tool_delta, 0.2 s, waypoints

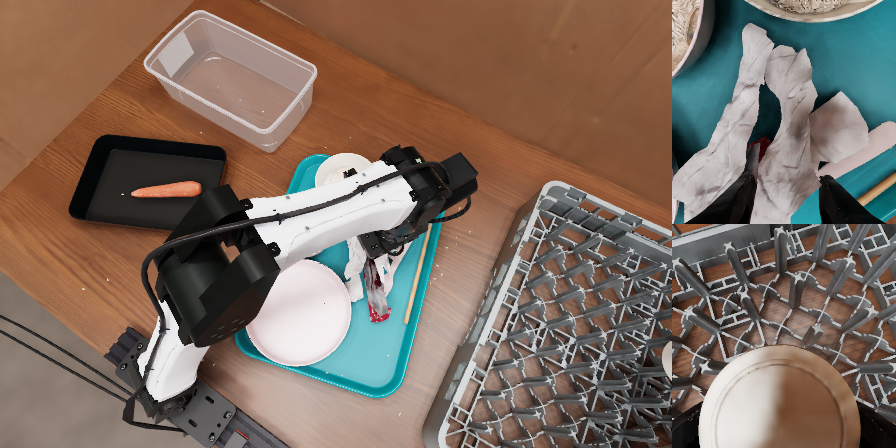R 501 595 37, 42 82 39, 67 1 -74, 64. L 69 685 253, -9 99 15, 89 1 46, 28. Camera 773, -1 93 37, 100 1 0

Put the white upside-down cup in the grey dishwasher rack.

R476499529500499500494 L497500524500500500499
